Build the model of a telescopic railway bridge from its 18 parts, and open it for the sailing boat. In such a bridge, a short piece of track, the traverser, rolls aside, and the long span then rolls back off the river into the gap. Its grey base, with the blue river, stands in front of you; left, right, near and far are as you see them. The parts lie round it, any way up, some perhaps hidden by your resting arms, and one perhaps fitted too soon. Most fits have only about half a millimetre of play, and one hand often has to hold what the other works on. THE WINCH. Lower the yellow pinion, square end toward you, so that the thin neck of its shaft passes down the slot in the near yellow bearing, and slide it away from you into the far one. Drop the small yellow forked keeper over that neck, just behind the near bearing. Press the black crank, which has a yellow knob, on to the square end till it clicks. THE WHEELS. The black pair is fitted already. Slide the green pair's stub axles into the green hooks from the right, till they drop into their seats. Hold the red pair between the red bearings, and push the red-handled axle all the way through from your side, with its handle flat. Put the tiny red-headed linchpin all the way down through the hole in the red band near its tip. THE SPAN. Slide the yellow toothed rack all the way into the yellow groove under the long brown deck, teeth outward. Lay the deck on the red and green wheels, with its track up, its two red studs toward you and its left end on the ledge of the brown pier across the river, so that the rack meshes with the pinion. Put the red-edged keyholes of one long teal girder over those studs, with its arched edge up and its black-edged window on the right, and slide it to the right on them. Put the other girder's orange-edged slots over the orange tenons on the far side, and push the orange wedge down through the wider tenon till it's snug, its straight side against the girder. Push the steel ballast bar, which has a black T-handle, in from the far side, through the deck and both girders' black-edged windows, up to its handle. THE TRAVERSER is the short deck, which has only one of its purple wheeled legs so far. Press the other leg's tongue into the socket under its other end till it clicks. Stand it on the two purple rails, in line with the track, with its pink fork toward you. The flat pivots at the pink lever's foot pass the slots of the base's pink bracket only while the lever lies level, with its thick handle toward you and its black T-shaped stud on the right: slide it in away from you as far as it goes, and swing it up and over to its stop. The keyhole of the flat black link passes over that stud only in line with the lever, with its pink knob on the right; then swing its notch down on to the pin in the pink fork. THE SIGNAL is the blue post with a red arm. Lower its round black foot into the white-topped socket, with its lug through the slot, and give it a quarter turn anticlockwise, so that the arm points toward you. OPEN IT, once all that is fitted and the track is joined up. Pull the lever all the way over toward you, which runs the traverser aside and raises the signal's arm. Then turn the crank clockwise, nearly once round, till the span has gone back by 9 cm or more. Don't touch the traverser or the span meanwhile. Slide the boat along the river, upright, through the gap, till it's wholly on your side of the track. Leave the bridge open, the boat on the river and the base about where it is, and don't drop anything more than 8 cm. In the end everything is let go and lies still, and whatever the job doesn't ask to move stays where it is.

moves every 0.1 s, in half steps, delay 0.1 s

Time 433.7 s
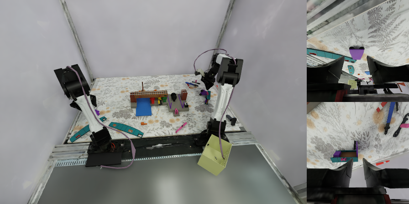C543 R608660461474596512534497594033 L392670410497600500530501595080

R482546500493502502500
R483546498492502503500
R486544498492502503500
R486542498492502503500
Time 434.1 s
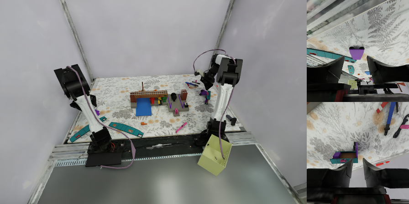C543 R607661462474596513534497594033 L392670410497600500530501595080

R486542498492502503500
R486542498492502503500
R487540497492502503500
R490528497493500502500
R494512498
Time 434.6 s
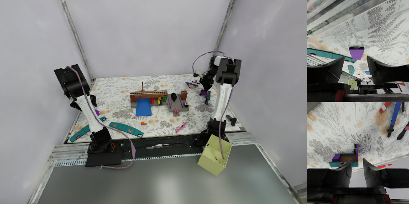C543 R606666462473596509534500594033 L392670410497600500530501595080

hold
R500494500
R501494498
R501494498
